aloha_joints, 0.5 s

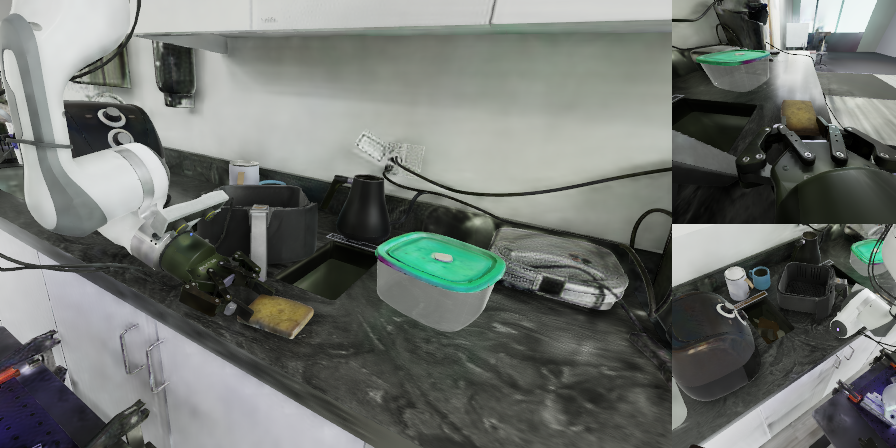R joints -14 15 11 -156 -99 110 -11, 351 -232 27, 15 -93 -34, -99 -15 -2, 58. Camera 6 -535 336, 83 43 -35, 48 -87 8
[-0.245, 0.261, 0.187, -2.728, -1.737, 1.912, -0.186, 0.66]

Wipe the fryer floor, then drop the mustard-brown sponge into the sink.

[-0.199, -0.029, 0.271, -2.699, -1.145, 1.945, -0.122, 0.19]
